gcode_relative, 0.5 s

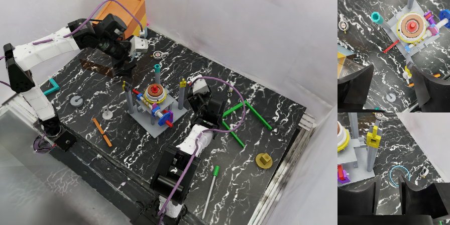R 420 -137 195, 58 76 -30, 81 -50 31, 35. L 325 124 269, 48 -39 -78, -72 -69 -10, 74. Camera -167 -423 1105, 42 31 -85, 60 -80 1

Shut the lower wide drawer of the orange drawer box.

T1 G91 G1 X61.9 Y11.8 Z-53.0 A-14.7 B21.3 C-23.6 S29.0
T2 G91 G1 X-23.6 Y89.0 Z-57.0 A-0.6 B-6.2 C19.8 S74.1
